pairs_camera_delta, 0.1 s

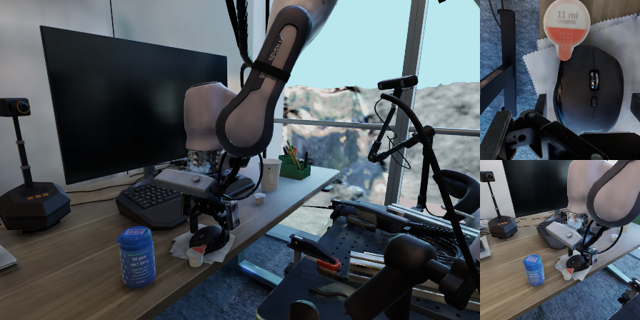R -71 182 630, 0 97 24, -85 -12 51, 88. Camera 340, 0 -97 -23

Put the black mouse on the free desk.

position x=+2 y=+1 z=-1 rotation rx=-0.2 ry=+0.2 rz=+0.1
